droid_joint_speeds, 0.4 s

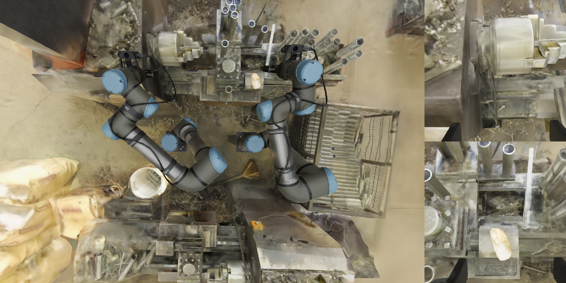R joints -71 -61 -107 -79 84 17, 406 -314 1340, 43 1 -90, 1 -100 0, 88. L joints -46 -54 -110 -85 72 41, 377 339 1341, 48 0 -88, -1 -100 0, 88. Camera 71 12 2145, -6 -1 -100, 1 -100 1

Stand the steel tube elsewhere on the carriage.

[0.17, -0.93, 0.57, -0.05, 0.12, 0.21, 0.00, 0.00, 0.00, 0.00, 0.00, 0.00, 0.00, 0.00]
